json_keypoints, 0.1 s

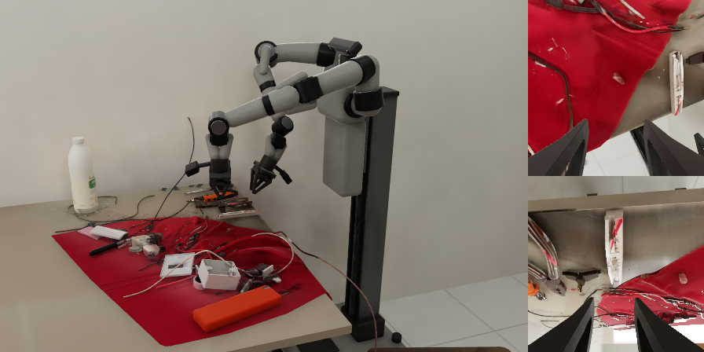R 321 -41 99, 49 -5 -87, 10 99 0, 32. L 485 103 166, -7 -24 -97, -29 -93 25, 44. Camera 919 1698 820, -32 -88 -34, -94 34 0
{"right": {"points": [262.2, -34.5, 203.3, 317.9, -66.6, 98.6, 323.4, -14.6, 98.6]}, "left": {"points": [492.3, 132.1, 281.9, 475.4, 74.0, 173.6, 493.7, 132.9, 157.8]}}

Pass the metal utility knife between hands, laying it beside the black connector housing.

{"right": {"points": [262.3, -34.8, 203.4, 317.9, -67.9, 98.7, 323.6, -14.2, 98.7]}, "left": {"points": [492.3, 132.2, 281.9, 475.1, 73.3, 173.8, 493.9, 133.7, 157.6]}}
